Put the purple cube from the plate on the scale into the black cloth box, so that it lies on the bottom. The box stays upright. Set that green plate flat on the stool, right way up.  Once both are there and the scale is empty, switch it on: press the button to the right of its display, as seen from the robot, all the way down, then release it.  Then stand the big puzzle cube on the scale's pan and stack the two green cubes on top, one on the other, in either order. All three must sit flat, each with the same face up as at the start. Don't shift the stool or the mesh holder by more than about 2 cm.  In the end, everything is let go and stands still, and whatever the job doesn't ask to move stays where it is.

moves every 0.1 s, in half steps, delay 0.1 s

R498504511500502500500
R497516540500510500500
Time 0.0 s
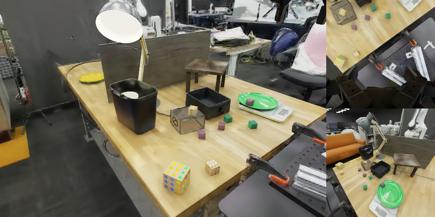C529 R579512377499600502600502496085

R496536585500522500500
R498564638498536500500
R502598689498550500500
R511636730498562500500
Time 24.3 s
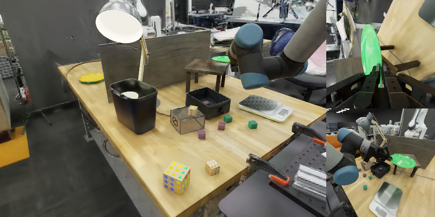C529 R576562477511553584494585448004

R458530611499426502496
R465524605503426503496
R471516593507428503496
R480508579511432504496
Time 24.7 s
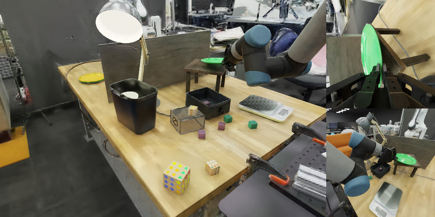C529 R571566491484553583509585447004

R487502565513440503496
R491498549513450503496
R496496534511464502496
R499496521506476501496
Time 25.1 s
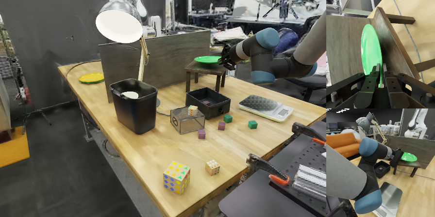C529 R569566498464549579519587455004

R499496513504486501496
R500496508502492500496
R499498504
hold
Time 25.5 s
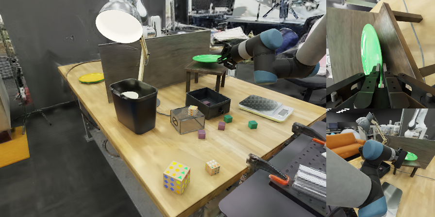C529 R569566499460548578522588457004

hold
hold
hold
hold
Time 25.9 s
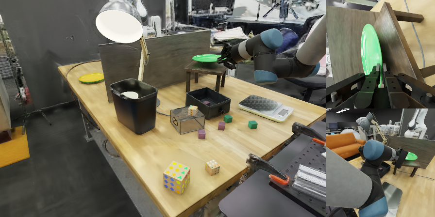C529 R569566500459548578522588458004

hold
R502512500
R502524500
R502534500
R500534500
R500530500
R499516502502500500514
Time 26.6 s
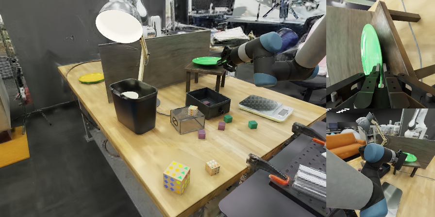C529 R569570499459548577522588457004

R499504504502500500512
R504496493502500500512
R508492484502500500512
R509492479502500501508
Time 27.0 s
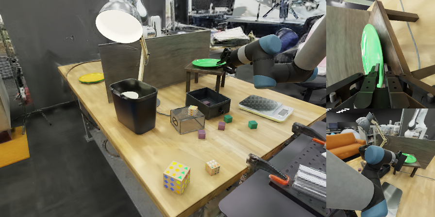C529 R569571499459549577522587457017

R517472467
R523452458
R524436455502500500484
R524426455502500500484
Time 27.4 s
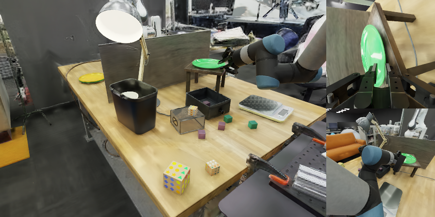C529 R572569495459548577522588457016

R516440465502500500484
R511456477
R507474486502500500491
R502484491
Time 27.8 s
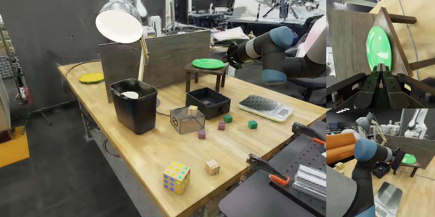C529 R574562492459548578522588458001

R501490496
R501492496
R500494498
R500496498
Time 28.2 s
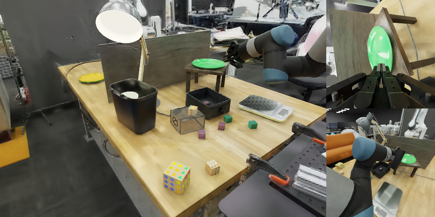C529 R574562491459548578522588458001

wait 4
R513506501495506503499
R547526497483518508499
R596554488465536517499
R652588472444558524499
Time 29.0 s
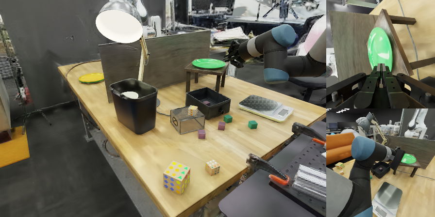C529 R577562491461549578519587454001

R701620448427580532499
R671602451439568527499
R693616423431582531499
R707626393425594532499
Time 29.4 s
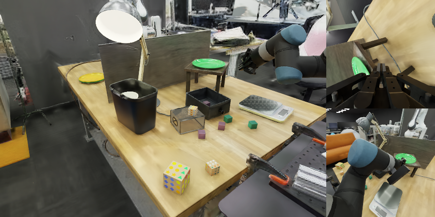C529 R598575486476565572493572432001

R665602407441576526499
R677610378435588528499
R671608356434592526499
R665606339434594524499
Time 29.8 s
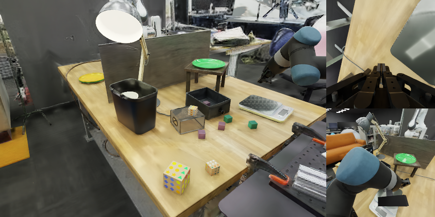C529 R619588474491581558459550423001

R647594342439588521499
R612572366452570515499
R572548407467548510499
R541530441479528507499
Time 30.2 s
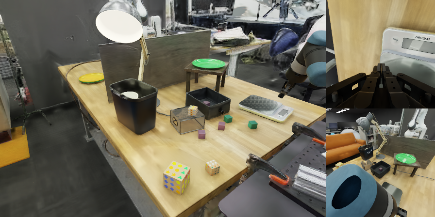C529 R636598457500592539431528433001

R521516468488514503499
R510510483492508502499
R504506491
R503504493
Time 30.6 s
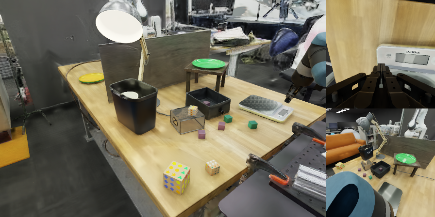C529 R639599453501594535427525436001

R501504496
hold
hold
hold
